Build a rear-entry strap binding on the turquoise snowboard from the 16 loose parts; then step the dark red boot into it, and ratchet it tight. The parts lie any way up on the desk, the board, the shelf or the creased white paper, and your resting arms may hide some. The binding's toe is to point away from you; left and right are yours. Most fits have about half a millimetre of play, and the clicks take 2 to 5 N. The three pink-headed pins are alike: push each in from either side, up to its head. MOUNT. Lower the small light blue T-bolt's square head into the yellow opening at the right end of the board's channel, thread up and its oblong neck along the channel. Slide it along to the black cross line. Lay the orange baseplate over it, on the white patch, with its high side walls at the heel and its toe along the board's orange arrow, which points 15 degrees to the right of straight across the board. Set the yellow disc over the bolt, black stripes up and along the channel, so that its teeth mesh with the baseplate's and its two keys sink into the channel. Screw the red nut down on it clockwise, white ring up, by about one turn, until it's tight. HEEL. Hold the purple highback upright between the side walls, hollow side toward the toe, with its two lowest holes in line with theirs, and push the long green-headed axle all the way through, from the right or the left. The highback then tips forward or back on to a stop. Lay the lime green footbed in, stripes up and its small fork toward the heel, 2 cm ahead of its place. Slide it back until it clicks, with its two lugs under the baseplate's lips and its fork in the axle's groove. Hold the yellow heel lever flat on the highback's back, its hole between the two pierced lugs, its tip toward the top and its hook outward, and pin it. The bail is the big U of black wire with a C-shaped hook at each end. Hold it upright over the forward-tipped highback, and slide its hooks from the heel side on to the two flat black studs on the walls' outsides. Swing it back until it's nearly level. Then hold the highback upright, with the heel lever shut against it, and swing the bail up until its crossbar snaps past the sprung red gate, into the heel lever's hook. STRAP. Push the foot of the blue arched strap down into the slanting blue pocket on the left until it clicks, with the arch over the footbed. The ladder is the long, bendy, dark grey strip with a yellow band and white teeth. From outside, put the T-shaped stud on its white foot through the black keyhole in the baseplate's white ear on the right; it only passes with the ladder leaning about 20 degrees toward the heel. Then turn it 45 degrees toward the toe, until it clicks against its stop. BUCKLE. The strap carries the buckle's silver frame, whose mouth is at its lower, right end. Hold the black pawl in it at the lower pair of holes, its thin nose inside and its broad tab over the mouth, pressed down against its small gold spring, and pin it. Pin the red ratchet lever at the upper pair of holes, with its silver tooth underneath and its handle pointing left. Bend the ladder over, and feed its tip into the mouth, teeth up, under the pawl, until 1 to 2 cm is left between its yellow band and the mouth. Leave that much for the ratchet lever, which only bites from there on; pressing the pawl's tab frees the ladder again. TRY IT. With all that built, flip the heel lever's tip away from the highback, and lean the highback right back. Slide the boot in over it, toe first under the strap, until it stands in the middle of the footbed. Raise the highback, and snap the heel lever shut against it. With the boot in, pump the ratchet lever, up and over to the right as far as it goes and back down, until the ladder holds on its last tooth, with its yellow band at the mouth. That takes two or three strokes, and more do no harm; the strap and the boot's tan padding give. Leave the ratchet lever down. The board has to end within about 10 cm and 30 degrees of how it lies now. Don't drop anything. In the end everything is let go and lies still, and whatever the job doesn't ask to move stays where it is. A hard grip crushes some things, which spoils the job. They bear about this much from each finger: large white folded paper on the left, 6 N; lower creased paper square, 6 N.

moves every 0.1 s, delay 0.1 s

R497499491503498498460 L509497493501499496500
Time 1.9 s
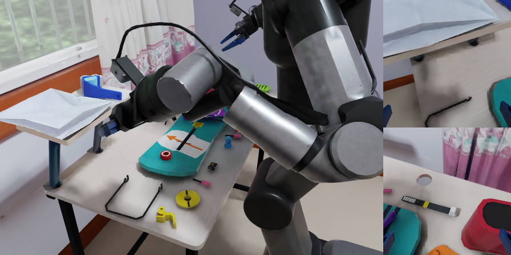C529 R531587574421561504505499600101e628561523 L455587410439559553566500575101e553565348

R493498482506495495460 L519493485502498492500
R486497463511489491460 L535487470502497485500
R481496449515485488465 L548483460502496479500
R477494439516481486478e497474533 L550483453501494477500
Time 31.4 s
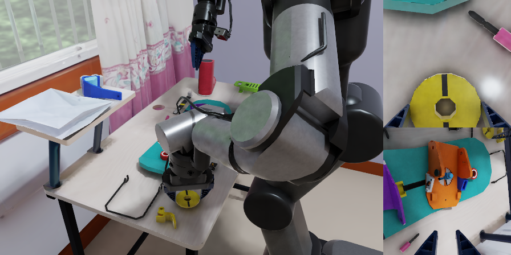C529 R502592522484576437454437437017e577522560 L494646411497594534599499511064e526552338

L501501500500500500460
L501501500500500500460
L501500500500500500460
hold
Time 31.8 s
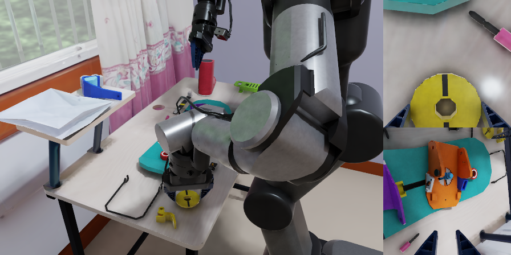C529 R502592522484576437454437437017e577522560 L494646411497594534599499510064e525552338

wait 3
L500495500
L500490501
L497477508500502500490
L497467516500504500490
L493464536500509502490
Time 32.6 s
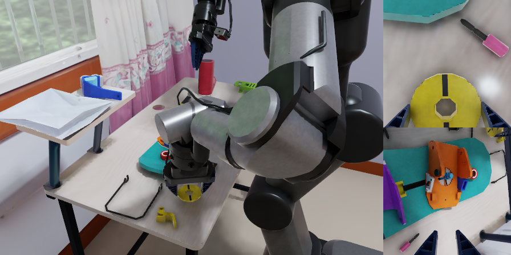C529 R502592522484576437454437437017e577522560 L495639413499594533600498509064e523551338

L493466549500512501490
L493471565502514501490
L493478569501514501490
L494481572501514501490
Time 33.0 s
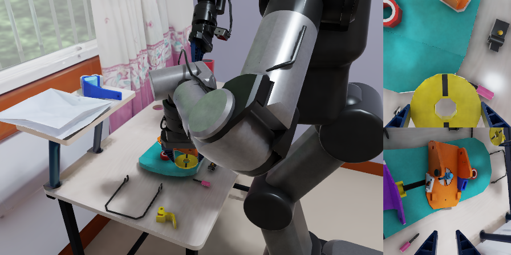C529 R502592522484576437454437437017e577522560 L494627434504595532600499492064e509557351

L493482572502514501490e451501564
L494486570502514501490e455491564
L492489568500514502490
L495501560501512501490
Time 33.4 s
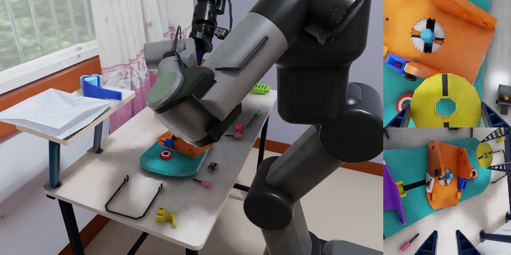C529 R502592522484576437454437437017e577522560 L492622459509594533597499475064e494559374

L496512550501510500490
L498523528500506500490e492492529
L499525515e494493515
L497522501
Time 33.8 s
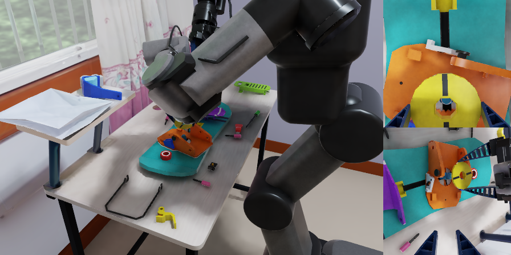C529 R502592522484576437454437437017e577522560 L491627480513593533592500461064e489558395

L499514500
L500506501
L500502499
hold
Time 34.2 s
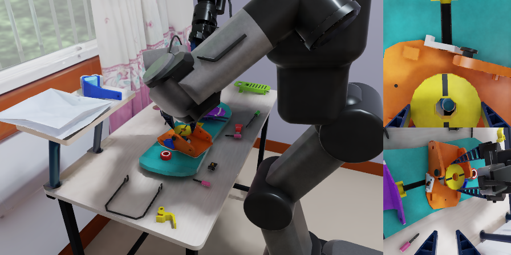C529 R502592522484576437454437437017e577522560 L491632481513594532592500461064e490559396

hold
L500501499
L500503498499501500490
L500503497
L500503499
L500504500e495494501
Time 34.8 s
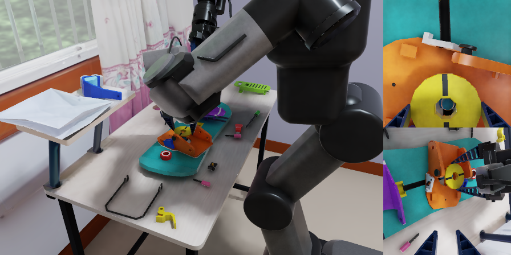C529 R502592522484576437454437437017e577522560 L491633480513594531592500461064e490559396

L500505500e495494501
L498505498
L499504498
L499505499
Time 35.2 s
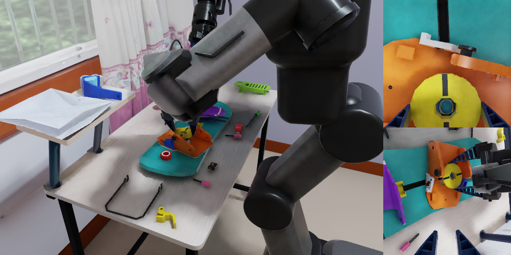C529 R502592522484576437454437437017e577522560 L492635480514594531592500460064e489558396

L499506499
L500505500
L500504500
L499505500
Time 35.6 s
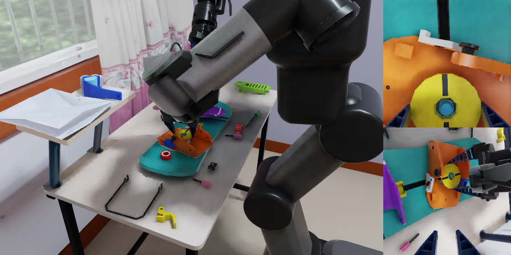C529 R502592522484576437454437437017e577522560 L491637480514594531592500460064e489558396

L500500500
L500500500
hold
hold
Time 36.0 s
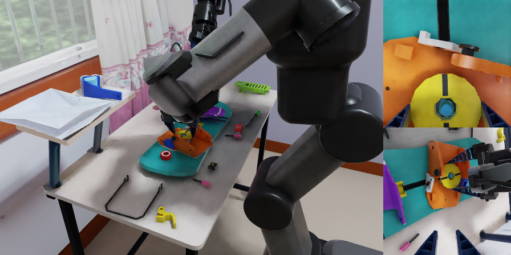C529 R502592522484576437454437437017e577522560 L491637480514594531592500460064e489558396

hold
L499501499
L498501498
L498501499500502500490
L499501499500503500490
L500500500500498500490
L501500501500492500490
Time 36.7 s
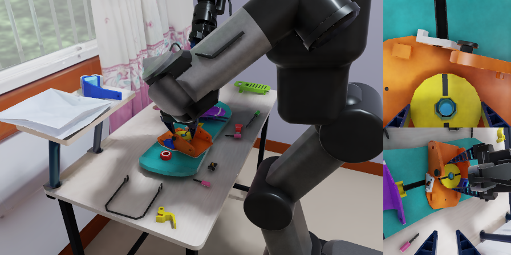C529 R502592522484576437454437437017e577522560 L491637480514594531591500459064e489558396

L501500500500499500490
L501499498500508500490
L498499499500503500490
L497500499500497500490
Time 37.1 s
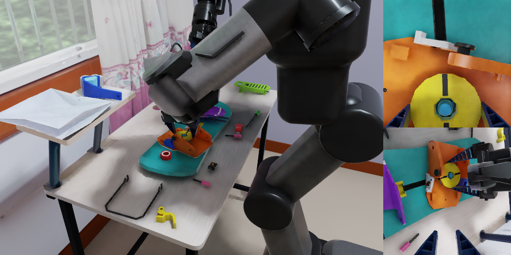C529 R502592522484576437454437437017e577522560 L492637480514594531591500458064e489558396

L497500500500496500490
L498500501500496500490
L499499501500502500490
L501499501500508500490
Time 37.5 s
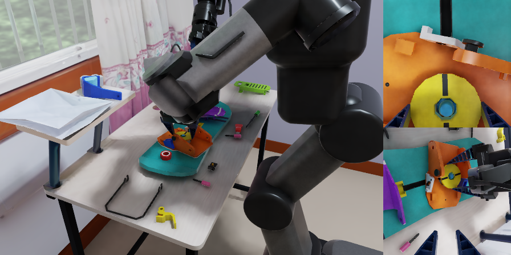C529 R502592522484576437454437437017e577522560 L491638479513594531593500463064e489558396

L500499501500505500490
hold
hold
hold
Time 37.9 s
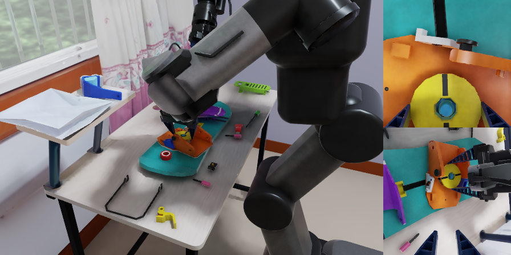C529 R502592522484576437454437437017e577522560 L491638480515594530590500456064e489558397

L501501501
L501503501500499500490
L500504500
L500505500500498500490
L500505500
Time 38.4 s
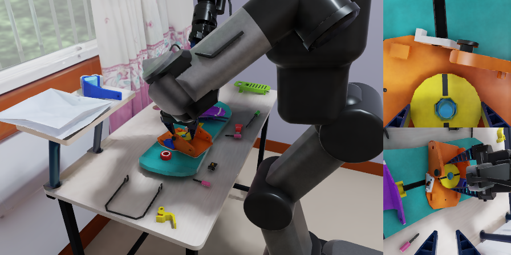C529 R502592522484576437454437437017e577522560 L491639480514594531591500457064e489558397

L501505500
L500505500500499500490
L500505501500498500490
L501505500
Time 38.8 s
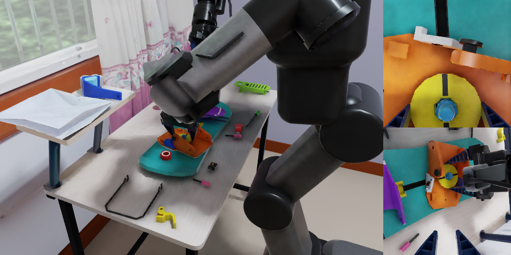C529 R502592522484576437454437437017e577522560 L491640480514594531591500459064e490559397

L500505500
L500504500
hold
L500500500
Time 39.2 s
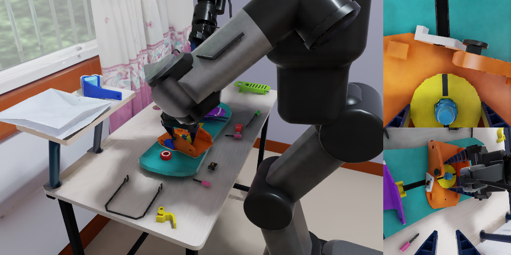C529 R502592522484576437454437437017e577522560 L491642480514594531592500460064e490560397

hold
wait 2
L500500500500500500514
L500500500500500500508
L500500500500500500505
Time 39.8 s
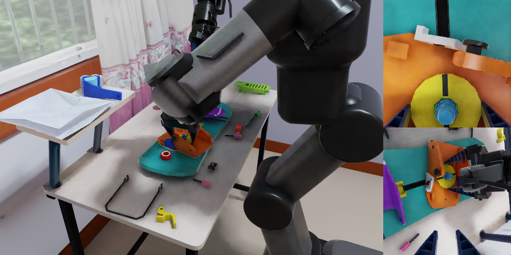C529 R502592522484576437454437437017e577522560 L491642480514594531592500460069e491560397

hold
hold
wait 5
L499494498
L499488496
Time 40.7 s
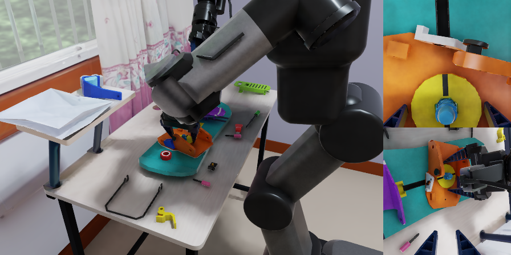C529 R502592522484576437454437437017e577522560 L491642480514594531592500460071e491560397

L495476493
L493466490499499501500
L485462481493496503477
L481462473488494504477
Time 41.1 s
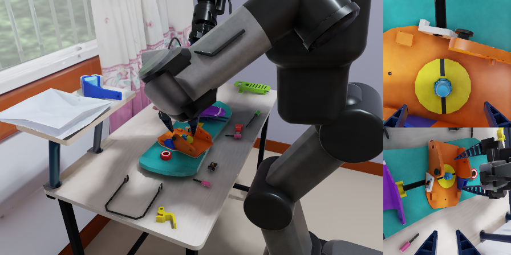C529 R502592522484576437454437437017e577522560 L491633477514595530592499461071e488556394

L474480465484491506488
L471498460482490507500e485473504
L479511468485492506500e488478507
L484515480490495505500
